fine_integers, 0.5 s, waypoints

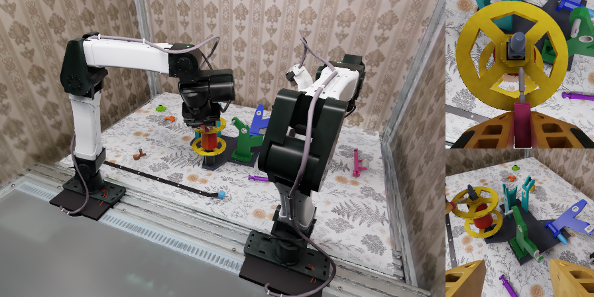R 263 -204 273, 42 79 -45, 89 -46 1, 53. L 197 -4 205, 52 7 -85, 33 -94 12, 12. Camera -405 -304 598, 76 31 -58, 38 -92 0
26316,-20442,27297,-19568,-11958,-12167,5260,19741,-435,20514,29430,5554,8520,1211

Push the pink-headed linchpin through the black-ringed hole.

26315,-20430,27313,-19536,-11957,-12177,5360,20136,-192,20223,29465,5433,8693,0
